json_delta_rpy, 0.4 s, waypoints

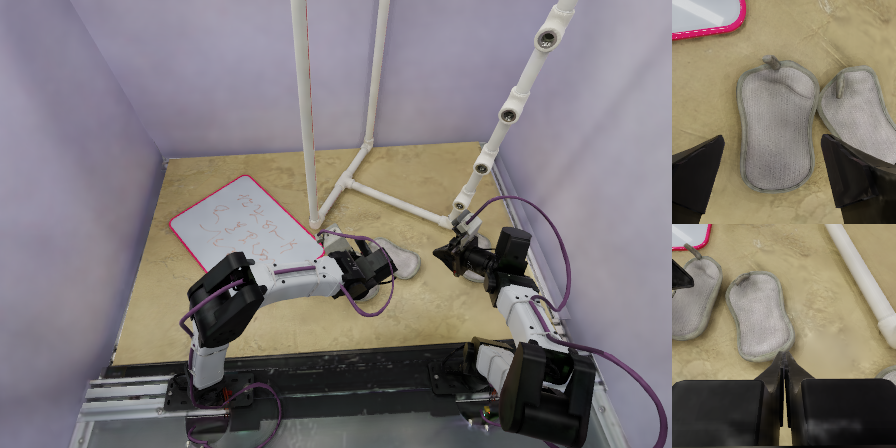R 277 -258 120, 70 62 -36, 66 -75 -2, 0. L 264 -39 64, 71 9 -70, 40 -87 30, 89. Camera -158 10 915, 56 -2 -83, -5 -100 -2

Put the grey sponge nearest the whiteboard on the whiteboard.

{"right": {"position": {"x": -0.1, "y": 0.0, "z": -0.1}, "rotation": {"roll": -0.1, "pitch": 0.0, "yaw": 0.0}}, "left": {"position": {"x": -3.6, "y": 2.5, "z": -39.7}, "rotation": {"roll": 0.0, "pitch": 0.1, "yaw": -0.9}}}
